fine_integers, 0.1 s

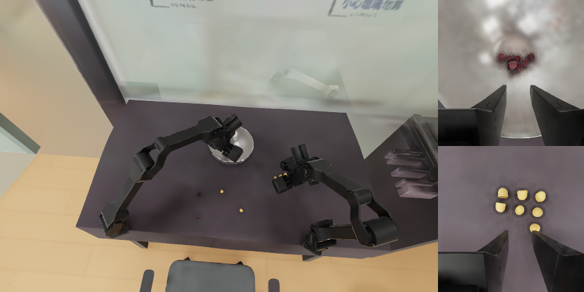R 238 -300 48, 23 11 -97, 46 -89 1, 25. L 347 -10 99, 26 -17 -95, -54 -84 0, 25. Camera -193 -19 936, 56 3 -83, 8 -100 1
23824,-29963,4801,-29725,-7280,-3976,2485,34668,-1047,9870,28933,-8539,4662,2503

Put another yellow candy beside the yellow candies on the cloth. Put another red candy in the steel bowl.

22252,-24276,6657,-28665,-9568,-4024,2461,28929,978,13099,28750,-8778,4683,2548
